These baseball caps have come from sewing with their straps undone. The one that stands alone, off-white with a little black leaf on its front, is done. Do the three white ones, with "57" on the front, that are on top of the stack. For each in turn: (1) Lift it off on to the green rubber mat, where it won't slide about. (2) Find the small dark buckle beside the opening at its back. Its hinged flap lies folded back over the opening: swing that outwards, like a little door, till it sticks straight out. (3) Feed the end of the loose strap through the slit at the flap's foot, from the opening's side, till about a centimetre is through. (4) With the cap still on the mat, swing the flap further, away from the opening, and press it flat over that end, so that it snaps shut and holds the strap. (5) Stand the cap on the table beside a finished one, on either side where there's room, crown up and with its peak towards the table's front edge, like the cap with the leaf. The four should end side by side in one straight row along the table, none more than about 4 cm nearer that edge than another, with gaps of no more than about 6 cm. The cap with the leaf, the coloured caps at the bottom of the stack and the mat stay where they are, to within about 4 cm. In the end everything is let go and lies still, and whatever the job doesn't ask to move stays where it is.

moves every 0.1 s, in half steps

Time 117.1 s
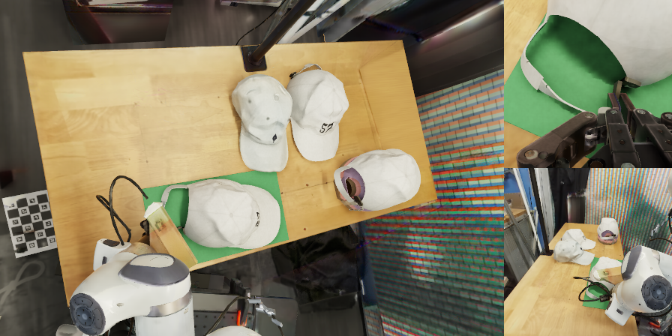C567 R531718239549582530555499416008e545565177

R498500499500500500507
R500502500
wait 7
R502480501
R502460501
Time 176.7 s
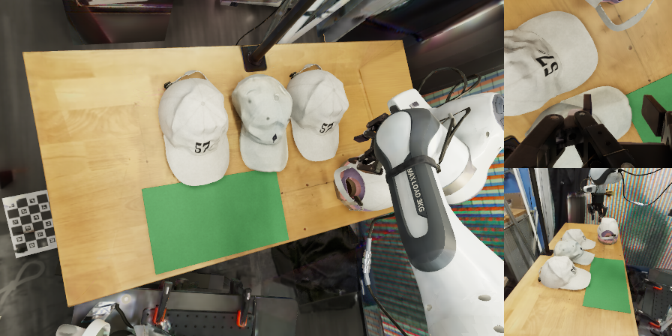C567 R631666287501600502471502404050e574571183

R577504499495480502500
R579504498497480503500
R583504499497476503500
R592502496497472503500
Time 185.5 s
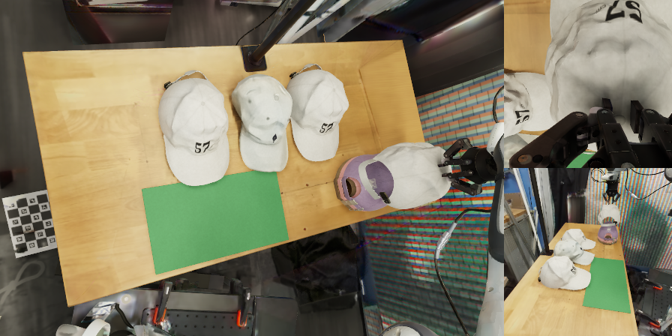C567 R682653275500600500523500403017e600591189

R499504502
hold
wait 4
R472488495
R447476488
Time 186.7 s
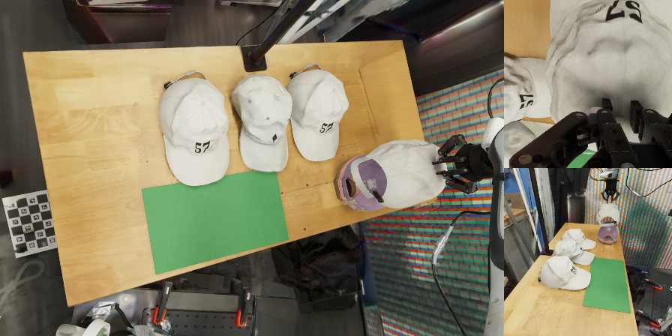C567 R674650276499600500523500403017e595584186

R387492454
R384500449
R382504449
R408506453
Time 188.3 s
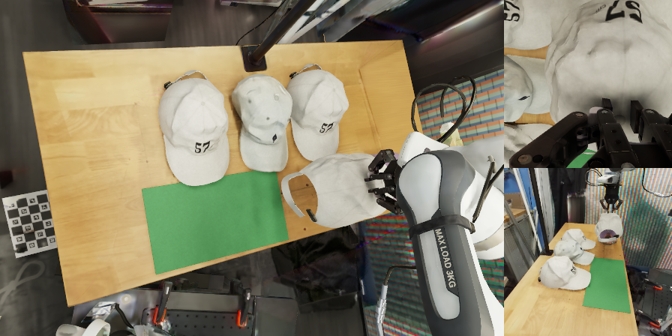C567 R624653264500600498521498402017e565561164

R420524462506510500490
R418526461506512500490
R409534458506514500490
R426526462506510500490
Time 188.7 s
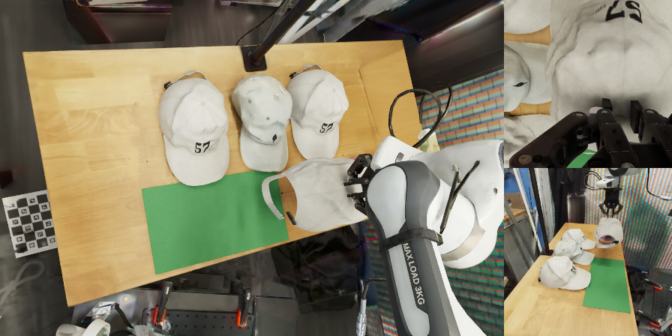C567 R614657262500600498518498402017e560560160

R425528461506510500490
R423530460506512500490
R413534459506514500490
R430528463506512500490
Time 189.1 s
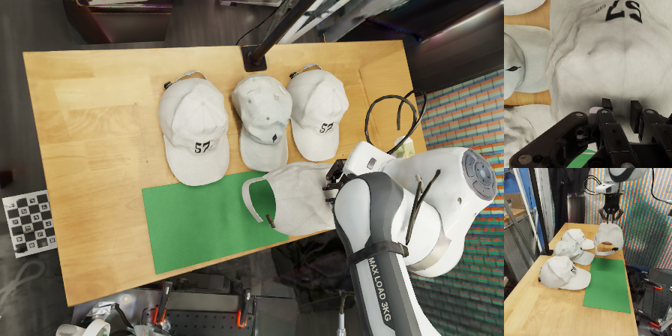C567 R602662259500600498514498401017e555559156

R426528462506512500490
R425530461506512500490
R416534460506514500490
R432526464506512500490
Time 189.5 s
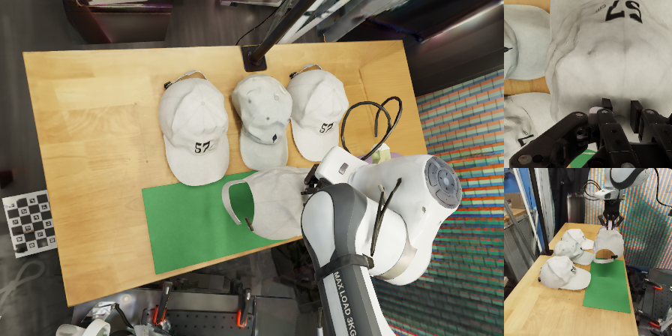C567 R592666257499600498510498401017e552558153

R430528463507512498490
R429528461507512498490
R419534459507514498490
R437526463504512499490
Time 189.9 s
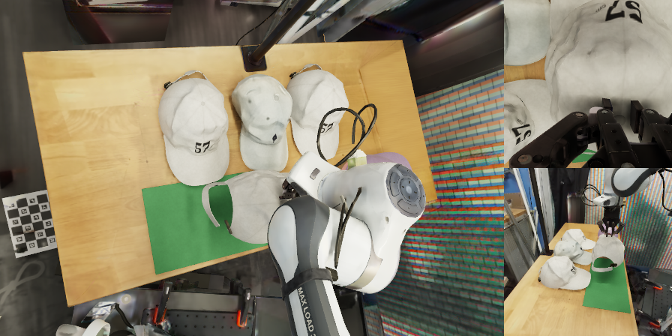C567 R580671254500600498506498400017e548558150

R435528463504512499490
R435530463506512500490
R425536461506514500490
R442528465507512498490
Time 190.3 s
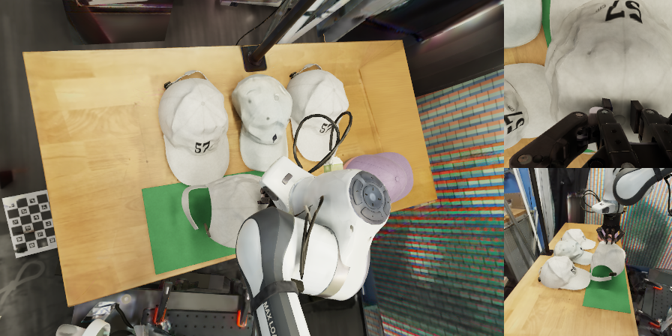C567 R569675252499600497502497400017e545558148

R447538465507512498490
R450548466507512498490
R464542469507510498490
R478556473504508499490
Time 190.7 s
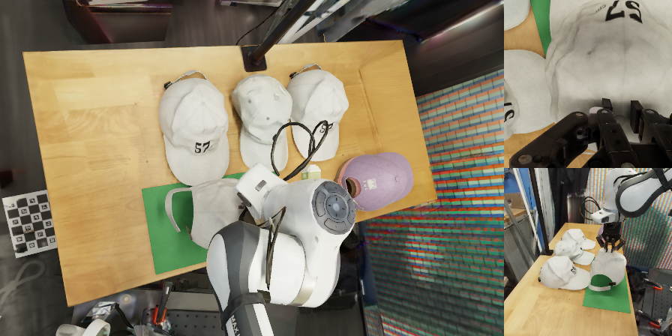C567 R561681249500600498499498400017e543558147

R490566480504508499490
R499570485504506501490
R503574486504506501490
R508562488
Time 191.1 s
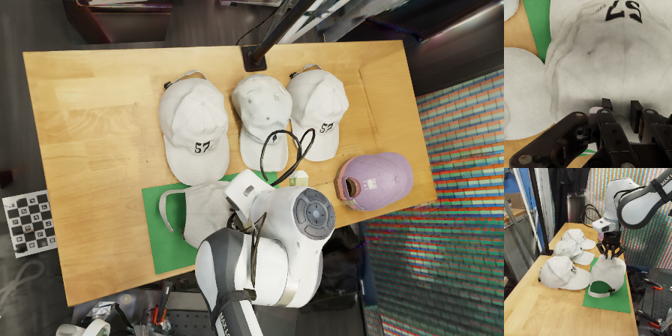C567 R559690248499600499498499400017e545558151

R510548489
R514530490
R514518490
R515512488503502497533
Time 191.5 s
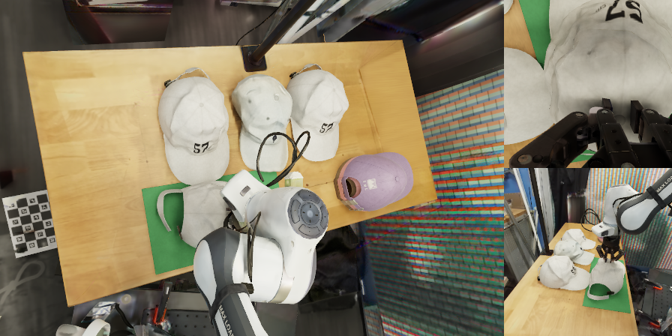C567 R558693248498600499497499400017e547558154

R515510488501502496533
R515510486501502496532
R517510487501502496524
R515508488501502496516
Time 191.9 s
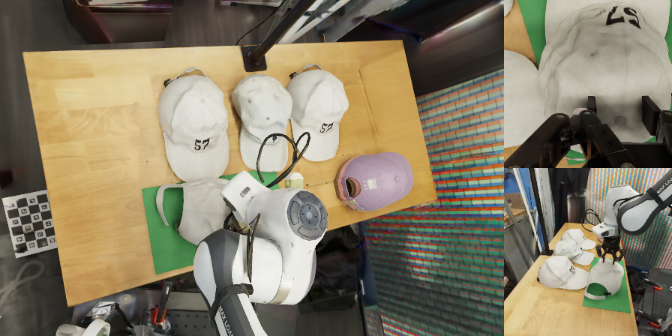C567 R559694248499600500497500400047e547558154

R512506489501502498507
R506502494
R501498496
R501496498
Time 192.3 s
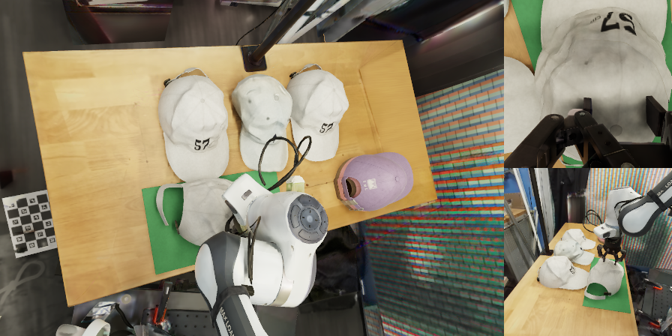C567 R560695247500600500496500400050e547558154

R500494500
R500494500
R500494500
R500496500
R499470497
R499444497
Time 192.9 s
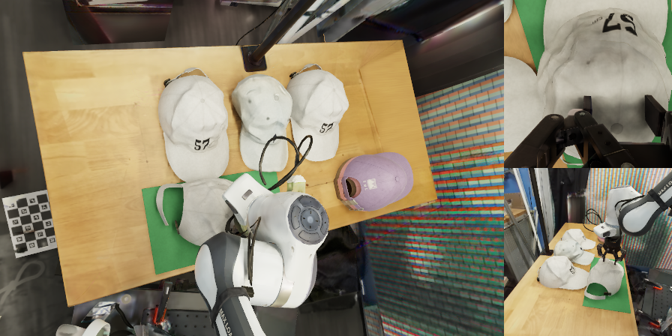C567 R561694247501600500496500400050e546558152

R498420495
R494402498
R494422500
R491450501
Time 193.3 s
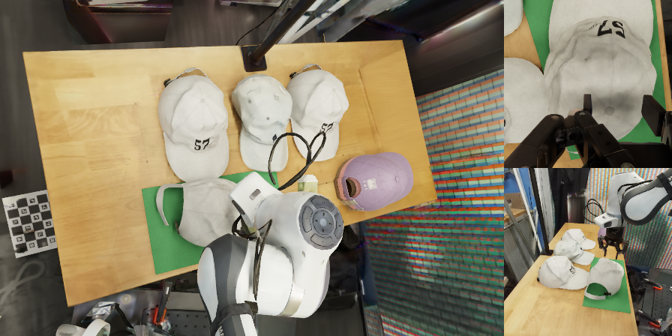C567 R562684247503600500495501400050e541558145

R489476501500498506500
R489492501499498508500
R487498500497496509500e518498502
R487498500497496509500e518498502
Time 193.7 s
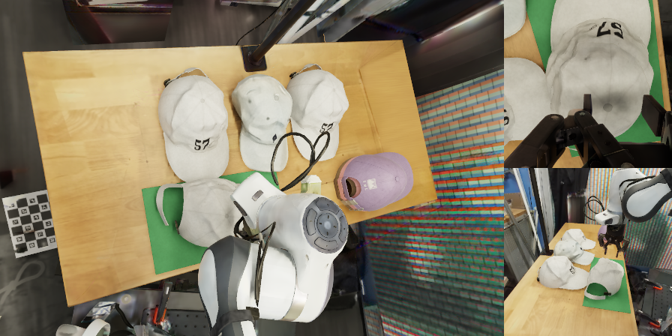C567 R562681246503600501495501400050e540559143

R489498501497496508500
R490500505498498506500
R494502506
R495502507
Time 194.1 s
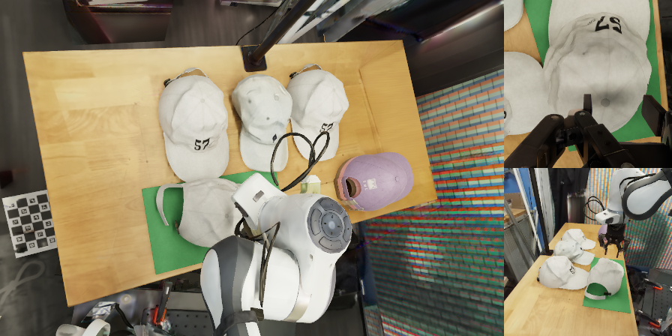C567 R561681246501600500496501400050e541558142

R498502506
R501502504
hold
hold
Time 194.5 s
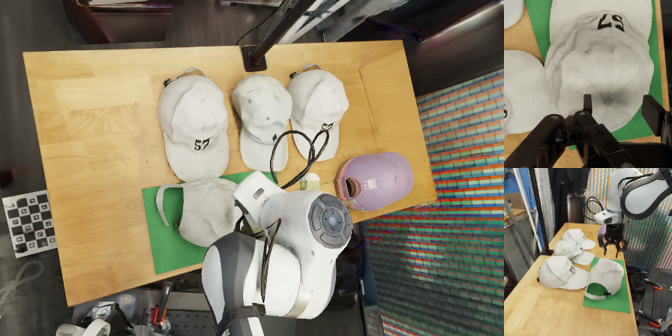C567 R560681247500600500496500400050e542558143

hold
hold
hold
R473506499500500500460
R442514501500500500460
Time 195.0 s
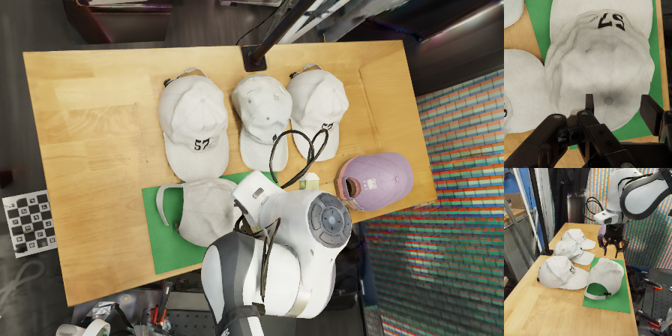C567 R560681247500600500496500400047e542558144

R421522502500500500460
R406528503501502498462
R403530506503504499471
R406532508504504499480
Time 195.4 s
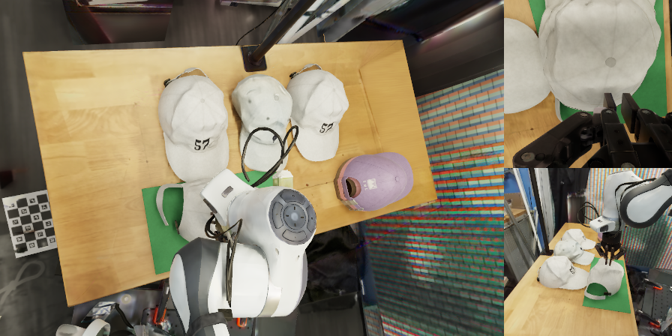C567 R546684247499600498499498400007e541558145

R408536508504506499489
R410542509504506499500
R423540509503506499500
R437542510502512494500
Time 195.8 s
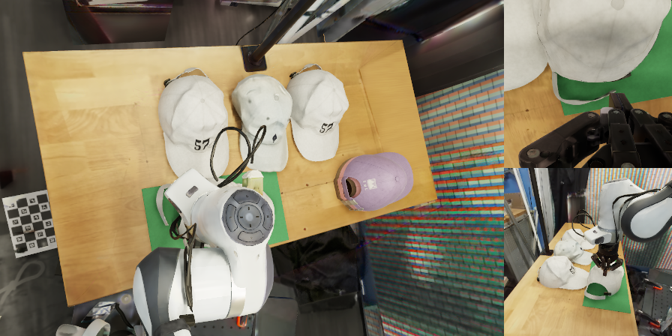C567 R533689247499600499497499400000e541559149

R450544510500520487500
R466540512497530478500
R475538512497538473500
R485534514495544471500
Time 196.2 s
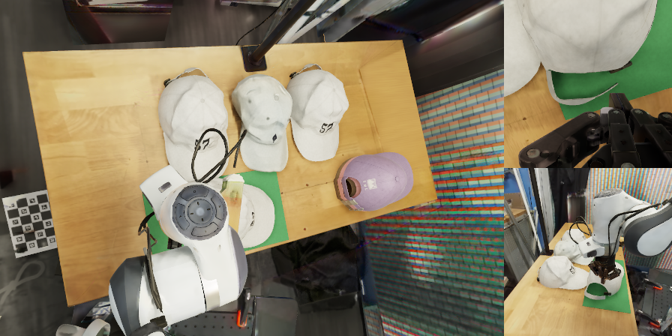C567 R528694247510599496484498401000e543559156

R490534511493546472500
R494534513491548471500
R494534513491548471500
R494536513491548471500
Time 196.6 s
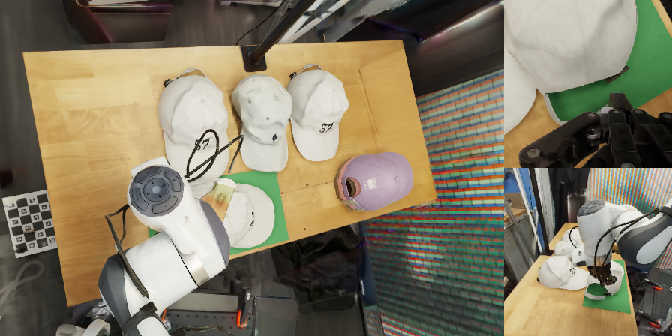C567 R528698247524596487462497408000e548561167

R490538511491548471500
R489540509492548470500
R489542509492546470500
R490542509492546468500
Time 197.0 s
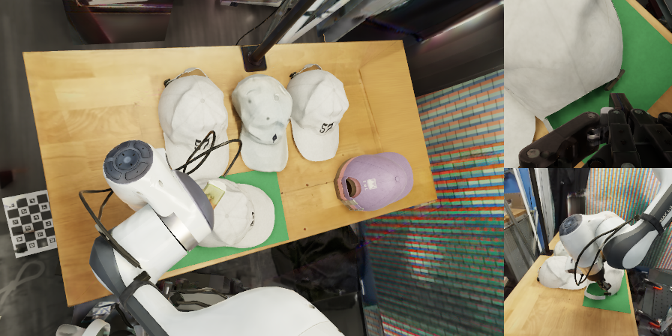C567 R528703246533591475441499419000e552567181

R492542510492546468500
R492540512493544470500
R494536513495538473500
R494532513496532475500
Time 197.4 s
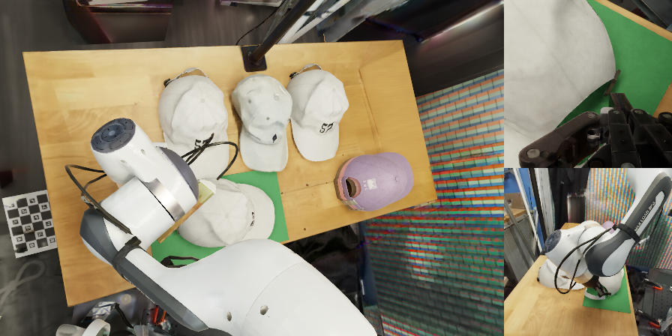C567 R528707246538585463427504432000e553574192

R494526513498530476500
R494524513498528476500
R494522511498526476500
R494520511498522480500
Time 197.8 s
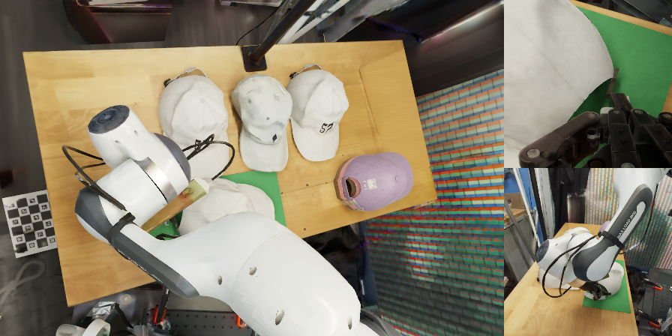C567 R529711246541578454418510444000e552581200

R492514510501514485500
R492508510503508491500
R493502508504504495500
R494498506504502495500
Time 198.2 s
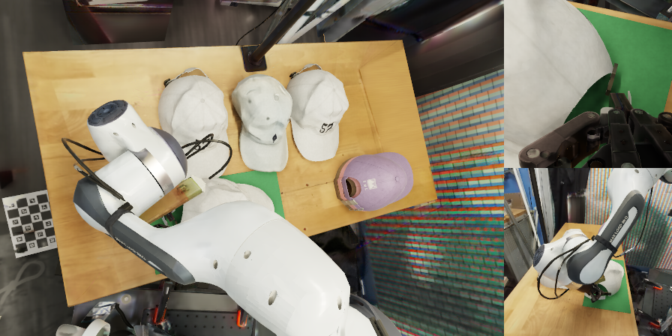C567 R528713247541577451416512448000e552584203

R494496504504502495500
R494498504
R497500503
hold
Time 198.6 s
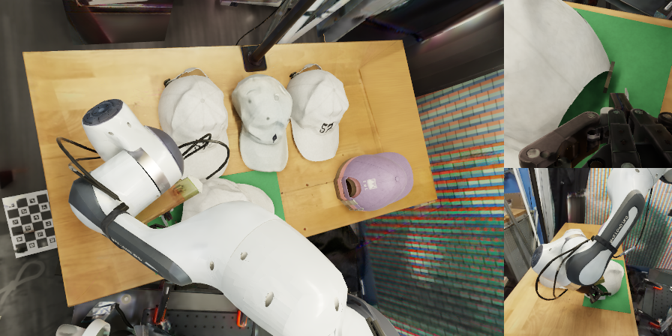C567 R527712247542577452415514449000e551584203

R504502501
R504502501
hold
hold
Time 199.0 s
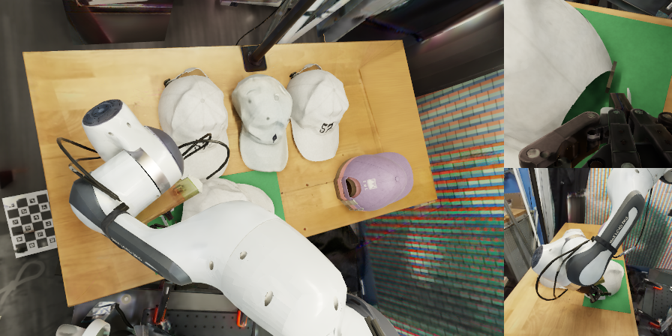C567 R528712247543576452416515449000e551584204

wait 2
R504514501503498499500
R507526505504498495500
R509536503505500493500
R510544501505500493500
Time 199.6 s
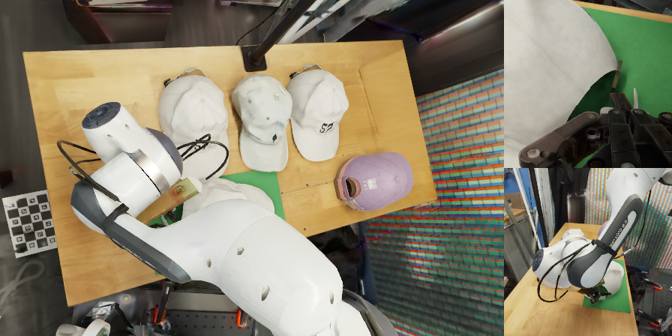C567 R530715247546575453416518448000e551585205

R506536496
R504524489
R501514484504496501500
R501506479505492504500
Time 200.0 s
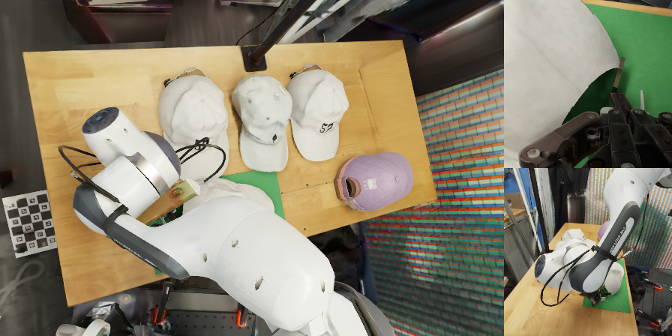C567 R530718247547574452417519448000e550587206

R501504473505488504500
R503500467503488503500
R506494464503486503500
R507490462502486505500
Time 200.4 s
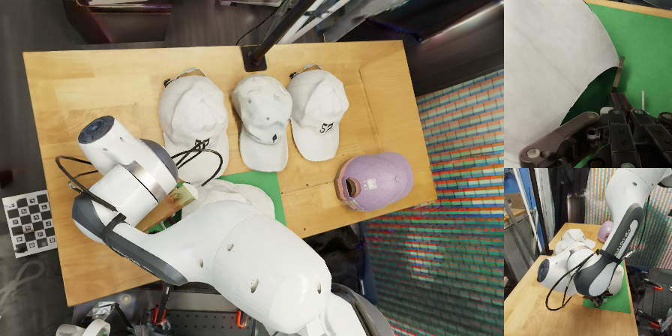C567 R530720244549574454419519445000e550586206

R507490460502484505500
R509490461502484505500
R509490467502486505500
R507490473502490505500
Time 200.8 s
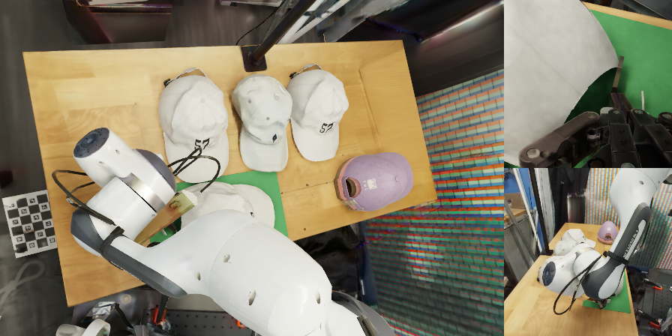C567 R531720241551575457422519441000e549584204

R507490481502492505500
R503488491502494507500
R500488500501496511500
R498486506498498512500
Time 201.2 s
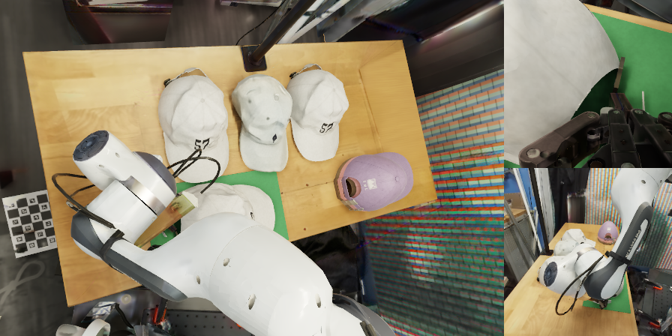C567 R531719240551575457422519440000e549583203

R499486504499500510500
R497488501499500510500
R497490497499502510500
R496490494499500508500
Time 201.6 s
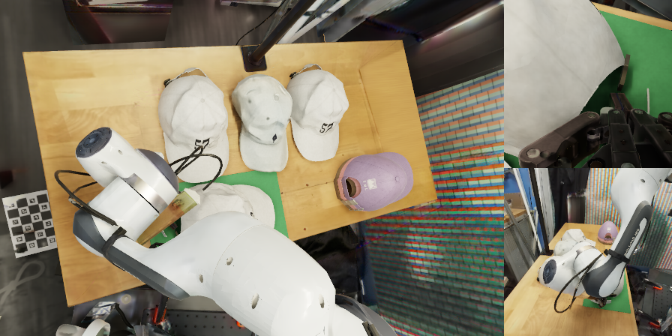C567 R531719242550575458422518440000e550583203

R494490492499502508500
R494490492499500508500
R496492492499500508500
R498494493
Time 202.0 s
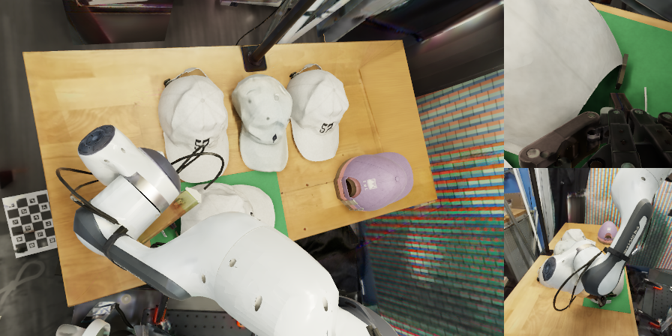C567 R531718242548576457422515440000e550583202

R501496492
R501498490
R501500492
R499500496
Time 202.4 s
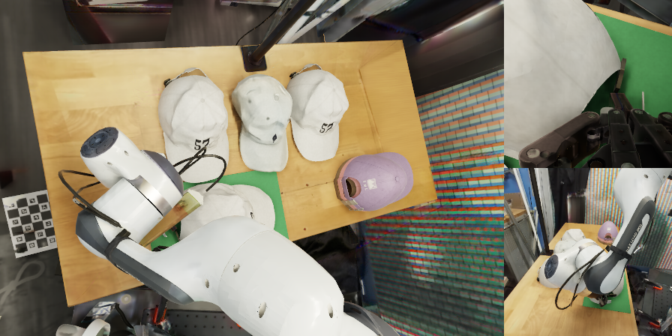C567 R531718241547577457422514439000e551581201

hold
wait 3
R496500505499494497500
R491498507499486497500
R490498503497470497500
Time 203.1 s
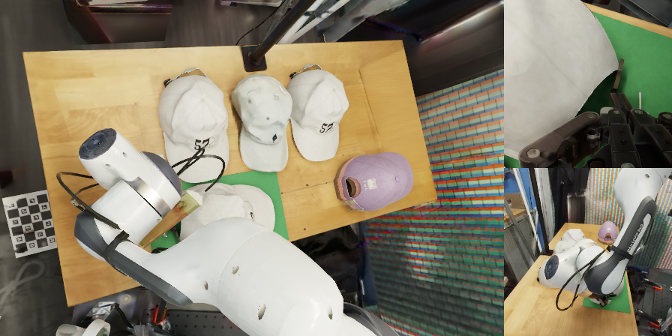C567 R530718240548577458423513437000e550581201

R493498502496456494500
R505500493496460494500
R515498488496472492500
R524496487500482494520
